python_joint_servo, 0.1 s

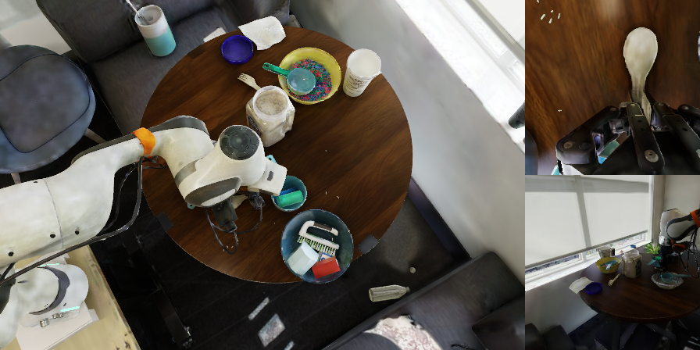R joints -18 14 10 -108 -6 122 1, 608 -95 19, 0 -2 -100, 9 100 -2, 12. Camera 504 -317 968, 16 25 -96, 84 -54 0
arm.servo_j([-0.315, 0.241, 0.181, -1.885, -0.096, 2.133, 0.019])
arm.gripper.move(0.012)

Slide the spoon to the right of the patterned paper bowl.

arm.servo_j([-0.361, 0.060, 0.179, -2.081, -0.032, 2.161, -0.156])
arm.gripper.move(0.000)
